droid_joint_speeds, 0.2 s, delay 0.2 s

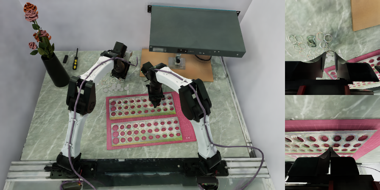R joints 31 129 102 -64 -1 26, 331 -86 22, -2 0 -100, 9 -100 0, 0. L joints -22 137 120 -47 0 -2, 500 101 46, 40 -17 -90, -35 -93 2, 31. Camera -170 6 949, 52 -2 -85, -2 -100 1

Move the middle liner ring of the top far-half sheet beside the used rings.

[0.00, 0.00, 0.00, 0.00, 0.00, 0.00, 1.00, 0.00, 0.05, -0.04, 0.09, 0.01, 0.01, 0.77]
